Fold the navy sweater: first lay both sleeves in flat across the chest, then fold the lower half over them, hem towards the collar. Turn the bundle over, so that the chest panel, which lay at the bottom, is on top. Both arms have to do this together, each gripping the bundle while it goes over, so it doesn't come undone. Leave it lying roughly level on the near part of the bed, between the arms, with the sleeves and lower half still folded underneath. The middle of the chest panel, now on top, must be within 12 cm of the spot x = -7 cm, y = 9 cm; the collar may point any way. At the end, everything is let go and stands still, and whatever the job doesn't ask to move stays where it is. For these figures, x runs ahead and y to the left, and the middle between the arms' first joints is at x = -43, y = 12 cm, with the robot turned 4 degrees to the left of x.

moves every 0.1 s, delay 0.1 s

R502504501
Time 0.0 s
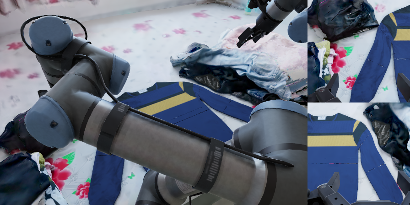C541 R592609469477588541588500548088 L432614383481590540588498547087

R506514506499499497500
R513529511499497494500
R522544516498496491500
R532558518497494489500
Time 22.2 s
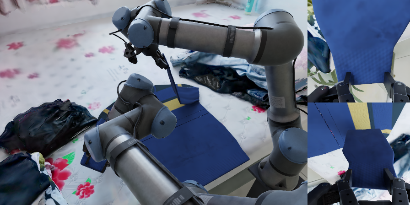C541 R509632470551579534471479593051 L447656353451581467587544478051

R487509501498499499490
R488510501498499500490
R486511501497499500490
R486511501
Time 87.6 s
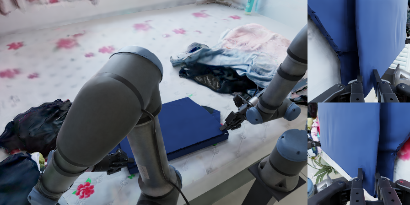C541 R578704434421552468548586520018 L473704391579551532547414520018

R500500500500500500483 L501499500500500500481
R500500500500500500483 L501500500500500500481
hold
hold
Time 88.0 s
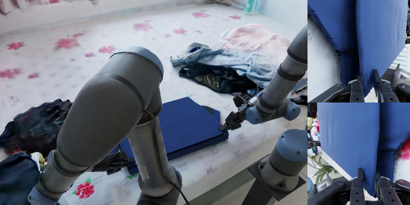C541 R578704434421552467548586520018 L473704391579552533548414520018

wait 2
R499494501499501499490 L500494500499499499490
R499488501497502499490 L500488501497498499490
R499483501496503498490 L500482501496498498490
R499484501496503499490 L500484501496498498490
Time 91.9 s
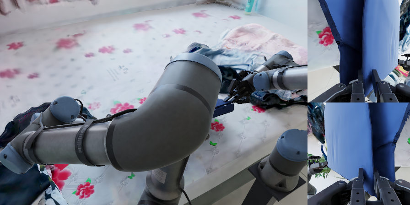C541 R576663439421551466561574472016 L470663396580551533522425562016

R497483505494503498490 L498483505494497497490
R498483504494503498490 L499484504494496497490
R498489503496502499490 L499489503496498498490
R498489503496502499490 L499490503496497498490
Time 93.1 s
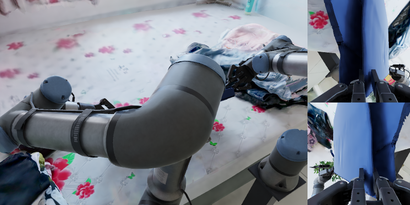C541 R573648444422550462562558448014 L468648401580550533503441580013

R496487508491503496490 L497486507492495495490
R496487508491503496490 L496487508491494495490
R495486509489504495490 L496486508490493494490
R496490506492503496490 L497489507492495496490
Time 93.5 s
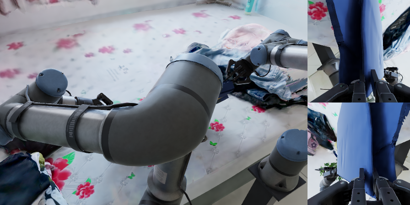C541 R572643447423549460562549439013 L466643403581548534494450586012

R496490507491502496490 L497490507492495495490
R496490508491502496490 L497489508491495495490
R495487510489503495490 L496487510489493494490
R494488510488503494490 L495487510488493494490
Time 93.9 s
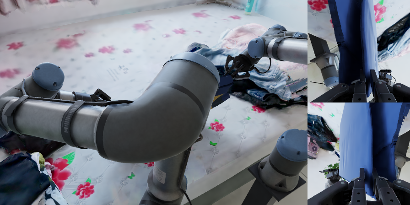C541 R571639450424548456563537432013 L465639406581547534485461591010

R494488511488503494490 L495488510487492493490
R495491510489502494490 L496490509489493493490
R495492510489502494490 L496491510488493493490
R494492511487502493490 L495491511487493493491
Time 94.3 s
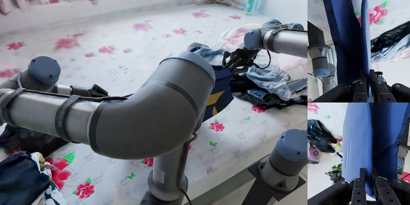C541 R569635453426546452562522425012 L464635410582546535473477594008

R495493510489502494490 L495492510489494494492
R495494510489502493490 L496493510489493493492
R495494511488502493490 L495493511488492492492
R495495509490502494490 L496494509489494493493
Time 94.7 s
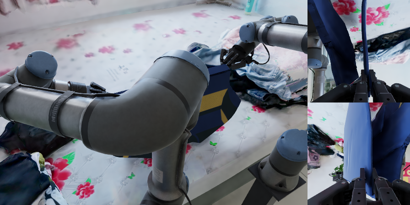C541 R567632457428544447562506421011 L462633413583544535464494593007

R495498510489502494490 L495496510489494493493
R494500511487502492490 L495498511487493492493
R493504514484502490490 L494502514485491489493
R495508512485501491490 L494506513486492490493
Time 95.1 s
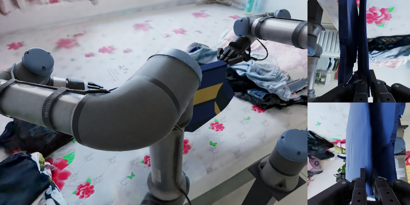C541 R566631461430542442559488420011 L460632417584542535456513589007

R496508508489501493490 L495507510490494492492
R496509508489501494490 L496507509490495493492
R496511507489501493490 L495509509490495493492
R496513509488501492490 L495511510489494492491
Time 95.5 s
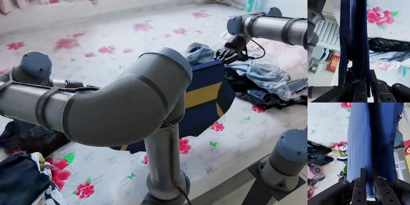C541 R564634464433538436556470423010 L459634420585538536452530582008

R497514507490502493490 L496512508491495493491
R497515507491502493490 L497513507492495493490
R498516506491502494490 L497514507492496494490
R497516506491502493491 L496515507491496494490
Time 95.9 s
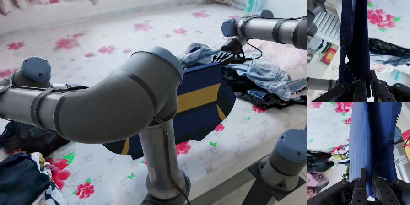C541 R563639467434535433551456426010 L457639423586535537450544575009

R499511503494501496491 L497510505495497496490
R499511504495501496491 L498510504495497496490
R499512504495501496491 L498511504495497496490
R498516505493502494491 L497515505493497495490
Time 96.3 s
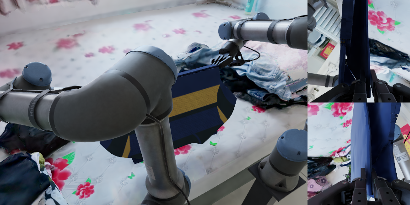C541 R562643468435533431548447430009 L457643425587533537450553569010

R498516505493502494492 L497516505493497495490
R499515504494502495492 L498514505494497495490
R499515504494502495492 L498514504494497496490
R499516503494502495492 L498515504494497496490
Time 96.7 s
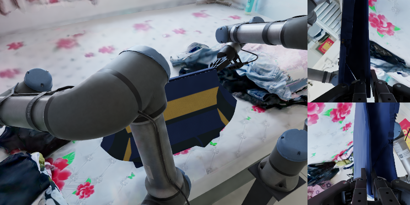C541 R561648470435531430542438434009 L456648426587531537451561562010

R499518504493503494492 L497516504493498496490
R499517504493503494492 L497516505493497495490
R499516504493503494493 L498515504494498496490
R499516503494502494493 L498515503495497496490
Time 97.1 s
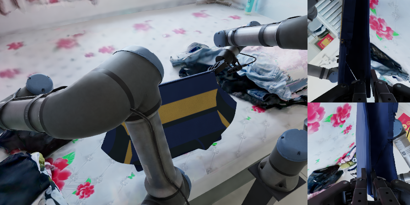C541 R561654471435529430536430438008 L455654428588530537453569555011

R499517502495502495493 L498516503495498497490
R500518502494502495493 L498516503494497496490
R500518502494502495493 L498517503494498497490
R500517503494503494493 L498516503494498496490
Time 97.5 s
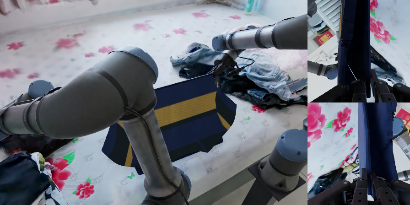C541 R560660472435528429530424443007 L455659429588529538455574549011

R500515502496502495494 L498514502495498497490
R500515501496502495494 L498514502495498497490
R500516501496502496494 L498515501496498498490
R500518501495502495494 L498517502495498498490
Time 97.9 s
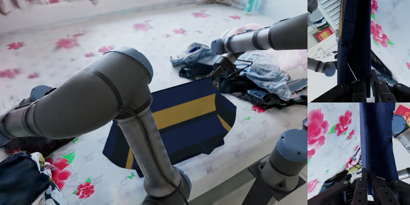C541 R560665473435528429523419446007 L455665429588528538457579543011

R500518502495502495494 L498517501495498498490
R501518502495502495494 L498517502495498497490
R501518501496502495494 L498517501495498497490
R501516501496501496494 L498514502496498498490
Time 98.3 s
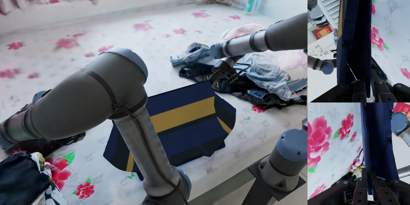C541 R560671473435527429518415451007 L454671430588528538458583537011

R501515501497502495494 L499514501496498499490
R501516501497502495493 L498515501496499499490
R502518500497502494493 L498517500495499499490
R501518501497501494493 L498517500495499499490
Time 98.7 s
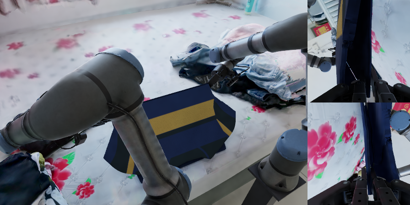C541 R560676474435528430511412454007 L454676430588528538459586532011

R502518500497501494493 L498517500495498500490
R502518500497502494493 L498517500495498499490
R502518500497502495492 L498517500495498499490
R501517502497503493514 L497517502494498500514
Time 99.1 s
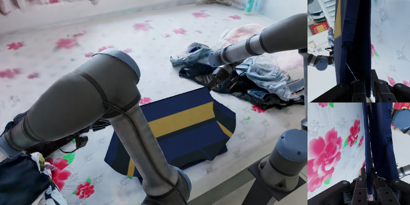C541 R560682474435529430505409458008 L454682430588529538460588525012

R500517504497503491513 L497517503493498502509
R500517504497503489513 L496516504493498502509
R498514503498502492500 L499513503494499501500
R498514503498503492500 L498514503494498502500
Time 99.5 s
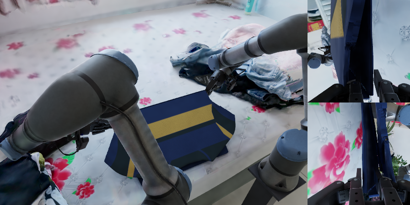C541 R560688475436534431492408462022 L453688431586534537458589516021

R499515504499503491500 L498515503493498503500
R500516505498504490500 L497516503493498503500
R499516505499503490500 L497514503493498502500
R499517505498504490500 L497516503493498502500
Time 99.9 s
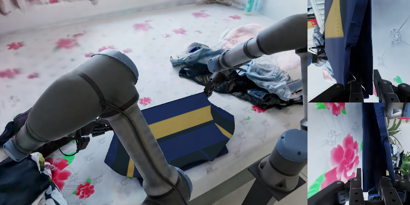C541 R559693476437539433482409464022 L452693432584540537454589509021

R499517505499503490500 L498515503492498502500
R500517504498504490500 L498516503493498503500
R499517503499504490500 L498516503493497503500
R500514502499504492500 L499513502494498502500
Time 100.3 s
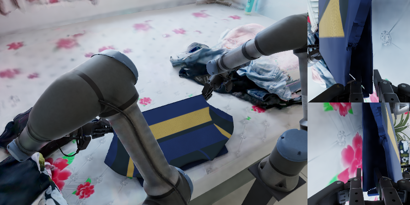C541 R559698478440545435469411466022 L451698433582546535451587499021

R500514503499503492500 L499513502494498502500
R500515503499504492500 L499514502494498502500
R499514503499503492500 L498513502495498503500
R499513502500504492500 L499513501494497502500
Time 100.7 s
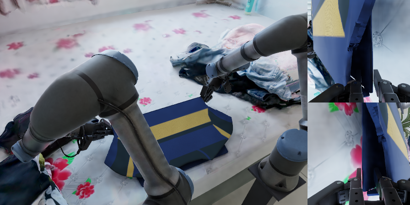C541 R559703479441551437459414469022 L450703434579551534449585491021

R500514503500504491500 L499514501493497503500
R500515502500504492500 L499514501493497503500
R500512502500503494500 L499512501495498502500
R505508503500502497500 L494507498
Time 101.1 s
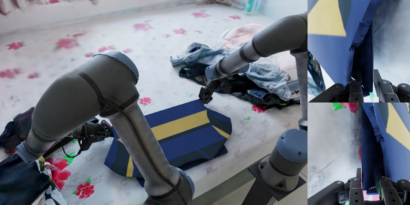C541 R559708480444556439449419472022 L449708435576557533446582483021

R511504505 L490503495
R515500507 L485499493
R515498507 L485498493
R512494506 L487494495
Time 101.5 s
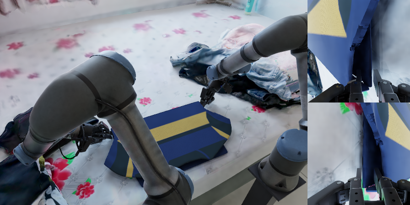C541 R562709482444557440447419473022 L446709433575557533446582481021

R509490505 L490489496
R507486504 L492485497
R507486504 L492485497
R505485503500500500531 L494485498500500501531
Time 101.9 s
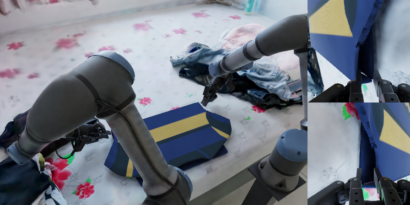C541 R566705483444557440447419473022 L443705432576557532446582481021

R503484503500500500531 L495484499500500501531
R502483502500500500529 L497483499500500501530
R503483502500500500517 L497483499500500500517
R502483502501500499506 L497483499500500500505
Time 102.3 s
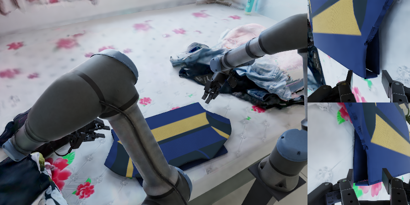C541 R567700484444557439448419473050 L442700431575557532446582481049

R502483502 L496482500
R502484502 L496482500
R502484502 L497483500
R502490502 L498489499
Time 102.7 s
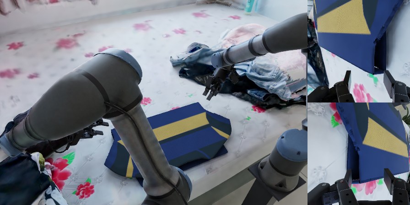C541 R567694484445557440447420473052 L441694431576557532446582481052

R501495501 L498495500
L498499500
hold
hold
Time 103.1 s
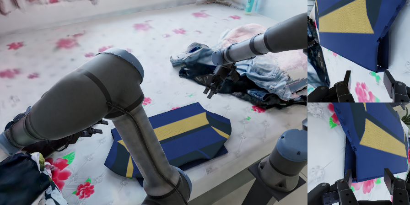C541 R568692484445557440447420472053 L440692431575557532446582481052

hold
hold
hold
hold
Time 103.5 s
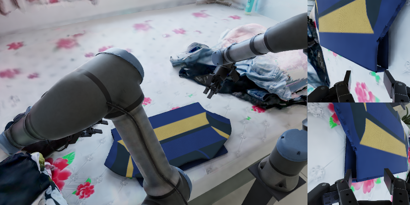C541 R568692484445558440447420472053 L440692431575557532446582481052

hold
hold
hold
hold
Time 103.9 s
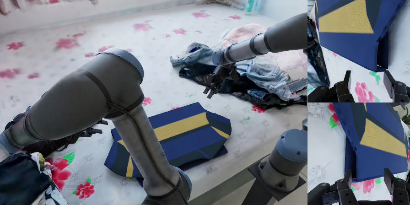C541 R568692484445558440447420472053 L440692431575557532446582481052

hold
hold
hold
hold
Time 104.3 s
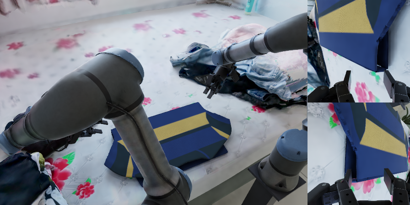C541 R568692484445558440447420472053 L440692431575557532446582481052

done
